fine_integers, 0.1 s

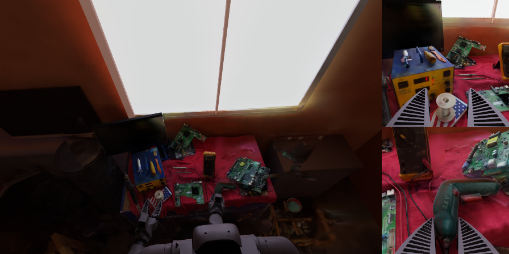R 375 -105 27, 69 -19 -70, -26 -97 0, 38. L 321 286 172, 91 -15 -37, -17 -99 0, 68. Camera -58 60 1324, 63 -1 -78, -6 -100 -3
37489,-10513,2702,27808,-3636,11717,3753,32129,28580,17156,25199,-2092,16997,6847

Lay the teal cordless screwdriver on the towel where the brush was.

37499,-10549,5027,28269,-2272,12028,0,32116,28570,17139,25189,-2098,17006,6968
